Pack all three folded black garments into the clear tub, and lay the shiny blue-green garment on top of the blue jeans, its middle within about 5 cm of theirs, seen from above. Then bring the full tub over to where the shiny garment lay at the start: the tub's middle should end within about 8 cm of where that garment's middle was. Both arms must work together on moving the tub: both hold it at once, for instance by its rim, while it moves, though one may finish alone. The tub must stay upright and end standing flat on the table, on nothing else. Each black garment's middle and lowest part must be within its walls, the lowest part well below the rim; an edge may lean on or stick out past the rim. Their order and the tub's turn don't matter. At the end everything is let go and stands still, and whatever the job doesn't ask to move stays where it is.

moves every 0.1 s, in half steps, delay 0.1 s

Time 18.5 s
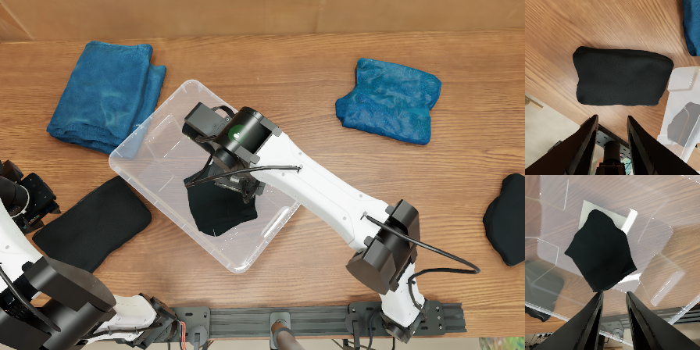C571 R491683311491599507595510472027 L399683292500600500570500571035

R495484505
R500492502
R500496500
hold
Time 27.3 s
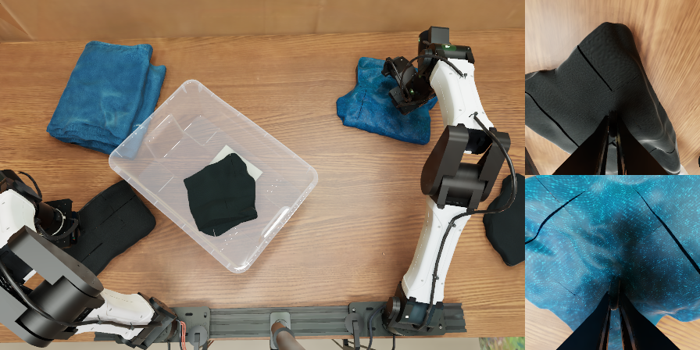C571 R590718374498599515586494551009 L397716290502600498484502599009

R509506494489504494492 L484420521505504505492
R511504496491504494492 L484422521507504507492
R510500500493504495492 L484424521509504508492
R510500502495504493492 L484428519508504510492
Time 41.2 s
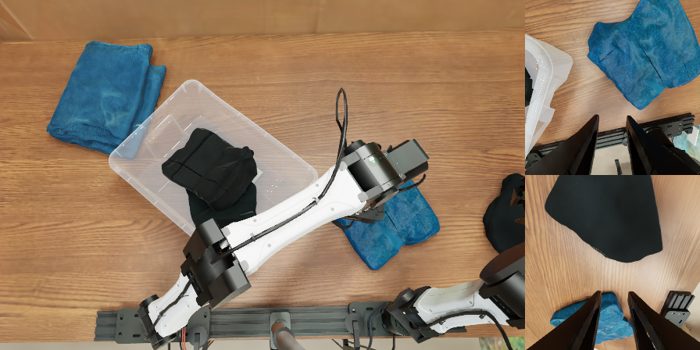C571 R636694298499600499509499400031 L546686298509599505598492480033

R526502491500512500500 L525538488495500505500
R524502490498512500500 L522538490495500505500
R526504491498512500500 L525542488495502507500
R522506490498510502500 L523544486495502507500
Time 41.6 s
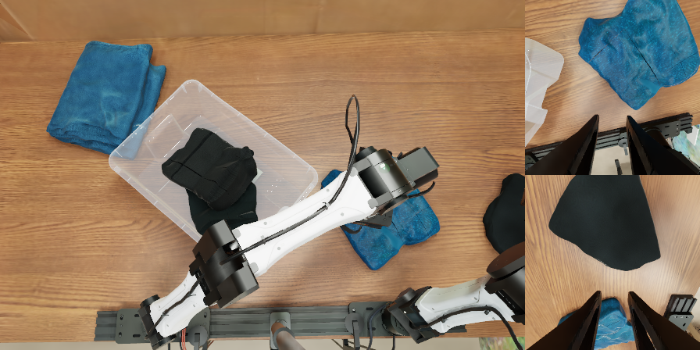C571 R641694299500600500504500400031 L551688296509599505597492479033

R521506488498510502500 L521540488495502507500
R519504487498510502500 L516538489495502507500
R519504487498510502500 L516538489495502507500
R518504489498508502500 L516540489495502507500
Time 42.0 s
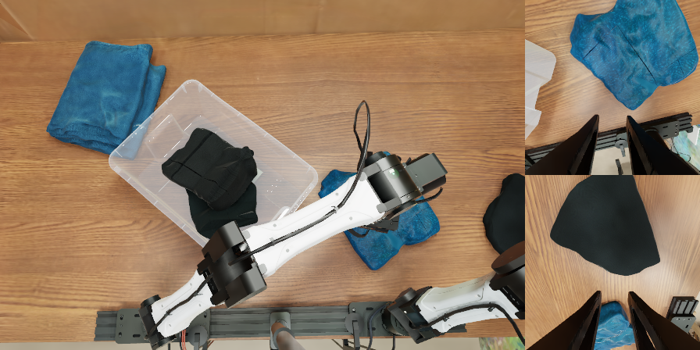C571 R644694299500600500501500400031 L553689294509599505597492478033

R512504488498508502500 L512538490495502507500
R508504489498506502500 L507536493495500507500
R506504489 L503532496495500507500
R504504489 L503532496495500507500
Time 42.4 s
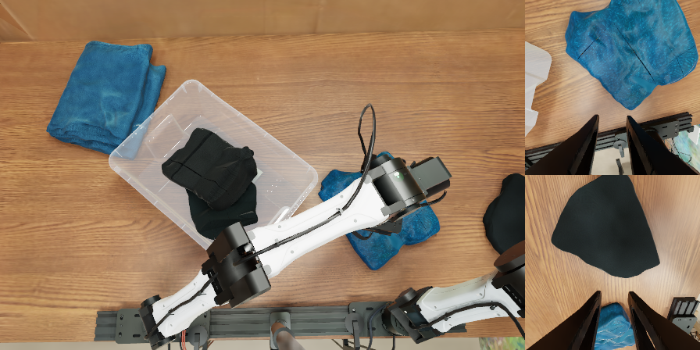C571 R645694299500600500500500400031 L555690294509599505597492477033

R504504489 L503534496495500507500
R504504489 L503534496495500507500
R504504491 L501530496497500506500
R503502494 L501516496
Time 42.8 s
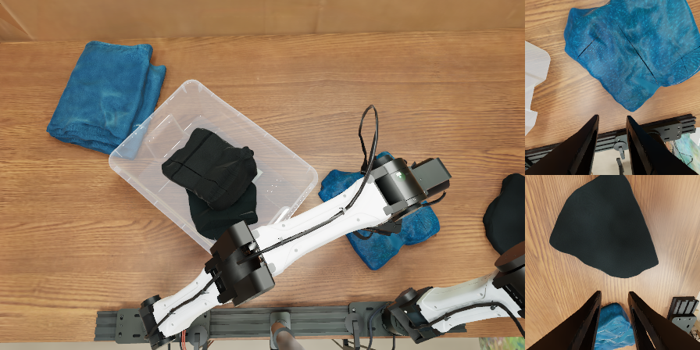C571 R645694298500600499498499400031 L555693294507600504597494478033

L499506494
L497506495
L496506497
L496506497
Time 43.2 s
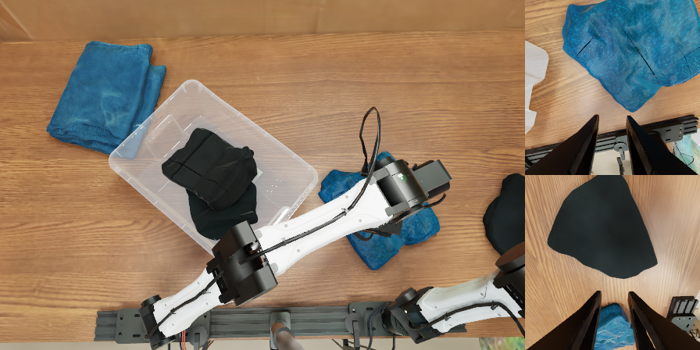C571 R645694297499600499498499400031 L555694293506600503597495478033

hold
hold
hold
hold
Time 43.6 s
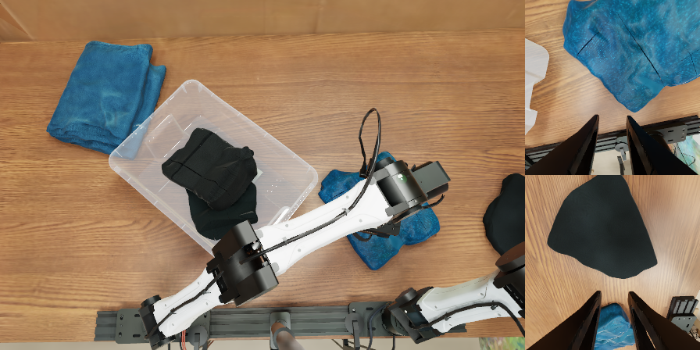C571 R645694297499600499498499400031 L554695293505600503597496478033

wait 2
R501524504 L508522501498500502500
R502548511 L516546503497500506500
R498570512500502502500 L520572504494500509500
R485586505495504507500 L524586502494500511500
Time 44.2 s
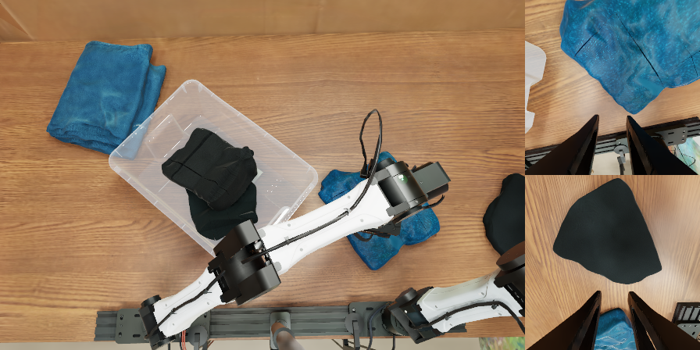C571 R648697299502600501497501400031 L555698293503600502597497478033

R481588503495504507500 L524580504497500508500
R481584503495502507500 L523568506
R478582500495500507500 L515558505
R476582498495498505500 L496562499
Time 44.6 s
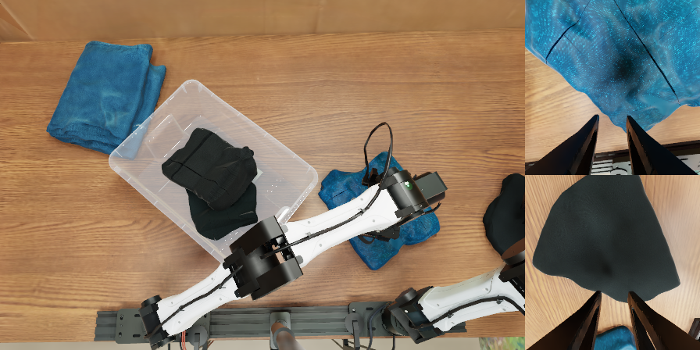C571 R649710300502600501493501400031 L560712294501600501597499478033

R471572495495498505500 L483562495497500506500
R467562490495496507500 L481550494
R465556490495496505500 L477546492
R464562487495496507500 L474556489497500508500
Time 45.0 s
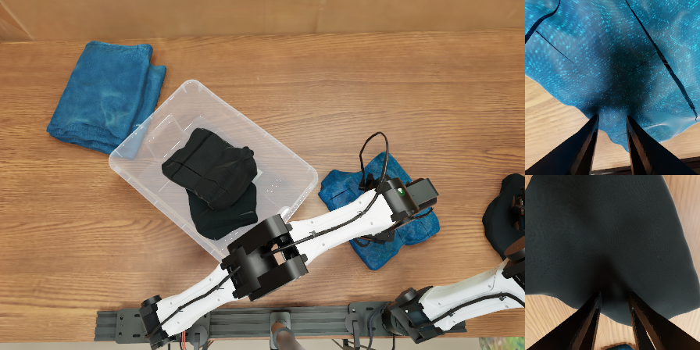C571 R649717300502600501493501400031 L559718294503600501597498478033

R462554487495496507500 L474556489494500511500
R462550487492496509500 L473556491494500513500
R462548487492496511493 L473556491493500515493
R462546487492496513493 L474556489493500515493
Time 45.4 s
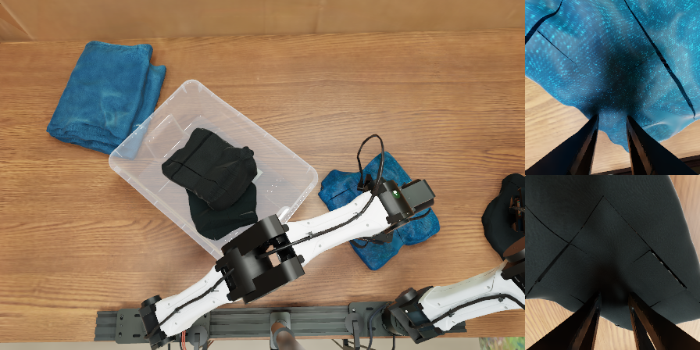C571 R649719300504600503493503400030 L559718294505600503597495478032

R462544487492496513486 L476556489493500515486
R462544487492496513486 L477554490493500515486
R462544487492496513488 L477554490491500515487
R462544487492496513491 L479554490492500513490
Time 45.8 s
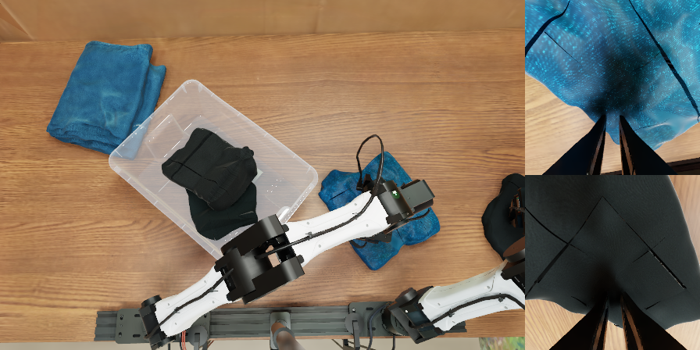C571 R649719300504600502493503400013 L558718294504600504597497478015

R461544489492496513492 L482554488492500513492
R462544487492496513493 L484554489492502513494
R462544487492496513494 L484554489492502513495
R462544487492496513495 L484554489492502511495
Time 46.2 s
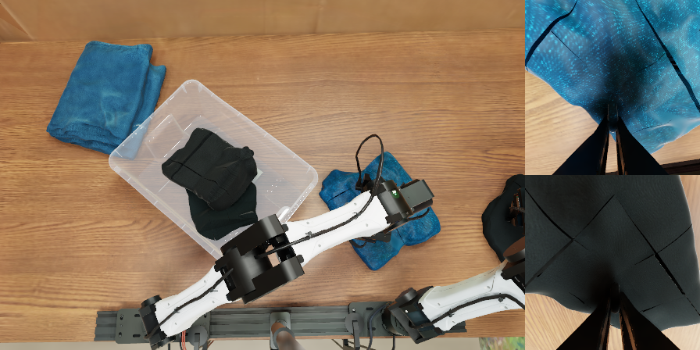C571 R649719300504600503493503400009 L558718294504600504598497478009

R462544487492496513492 L484554489492502511492
R463524489492496513492 L488524490492502513492
R465506490492496513492 L493494493492502513492
R472488495492496511492 L503464496492502509492
R478472500494496509492 L514438503
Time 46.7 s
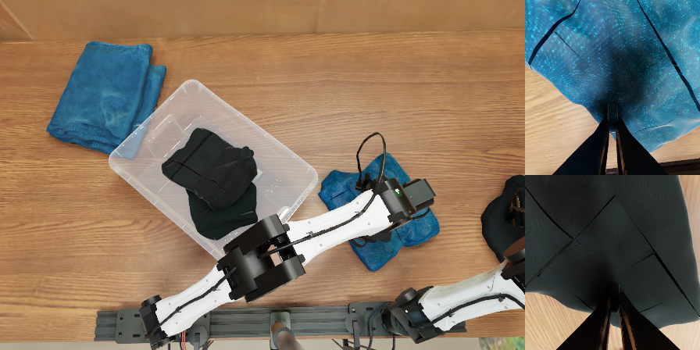C571 R648718299502600501493501400009 L556717293499600501598501478009

R490462508 L523418508502502490492
R497458514 L523414508505502483492
R499460516 L515420507507502483492
R499472516503496496492 L511428506507502485492
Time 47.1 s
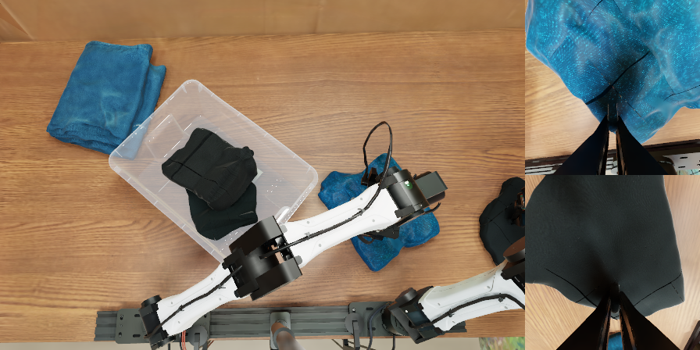C571 R646713298498600497493497400009 L558709293499600500598501478009

R499454514505496497492 L513390506511502476492
R495434513503496496492 L511354506514502468492
R499444516505496495492 L511364506514502470492
R501462516508496491492 L511392506513502476492
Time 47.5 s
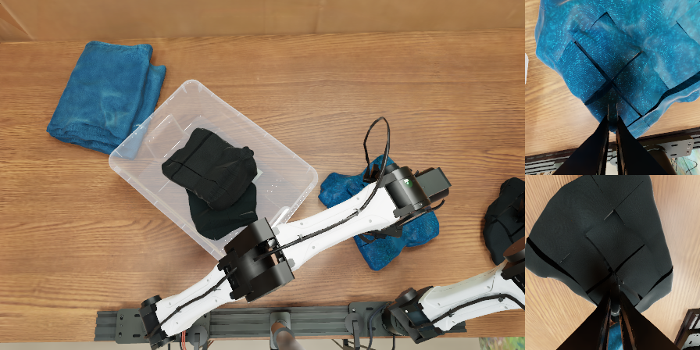C571 R647707298496600496493496400009 L559698293507600503597494478009

R495474513505496493492 L507432505509502485492
R494476511505496495492 L504458503506502491492
R494476511505496495492 L503460505506502491492
R496476511505496493492 L503460505506502491492
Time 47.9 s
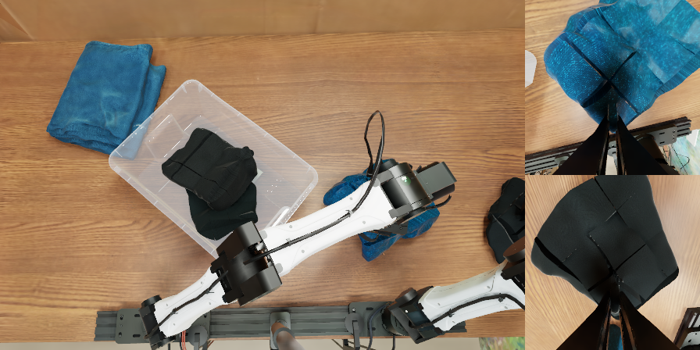C571 R647707299497600497493497400009 L559695294510599504597491478009

R496478511505496495492 L504460503505502493492
R497484508 L503464505503500492492
R497494504 L503474505503500492492
L502488502
